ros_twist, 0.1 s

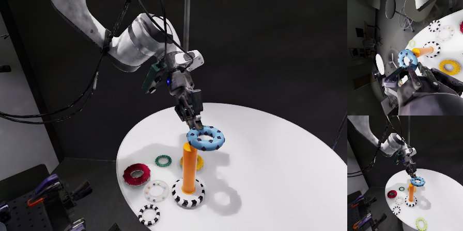R 536 -209 228, -19 -67 -72, 18 69 -70, 29. Camera 193 -486 503, 60 64 -48, 73 -68 0

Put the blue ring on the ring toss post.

twist: {linear: {x: -0.018, y: 0.025, z: -0.011}, angular: {x: 0.01, y: -0.01, z: 0.03}}
gripper: {position: 0.000}
